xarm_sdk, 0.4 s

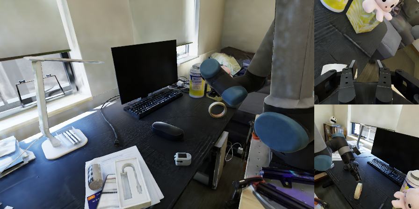R 306 -218 157, -7 -78 -62, -73 -39 57, 37. Camera 157 626 489, 50 -75 -44, -84 -54 -5
arm.set_servo_cartesian([306.3, -218.0, 157.2, 137.5, -32.9, -35.6])
arm.set_gripper_position(373)

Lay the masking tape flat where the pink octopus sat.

arm.set_servo_cartesian([281.9, -171.2, 116.0, 136.6, -33.3, -34.5])
arm.set_gripper_position(372)
